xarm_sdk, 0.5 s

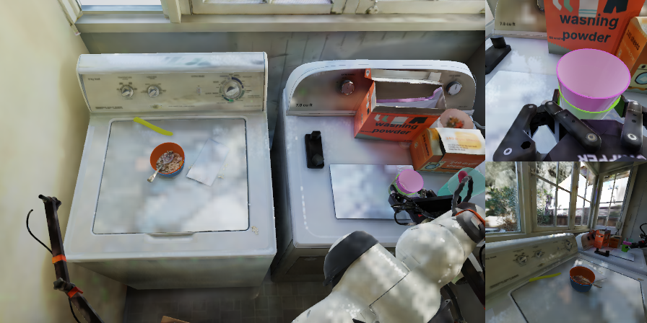R 642 -362 70, 86 32 -41, 35 -94 0, 73. Camera 95 59 1090, 44 10 -89, 24 -97 1
arm.set_servo_cartesian([642.0, -361.8, 69.7, -179.9, -65.8, 20.2])
arm.set_gripper_position(729)

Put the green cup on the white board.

arm.set_servo_cartesian([640.3, -360.8, 63.3, -179.6, -65.8, 20.0])
arm.set_gripper_position(372)
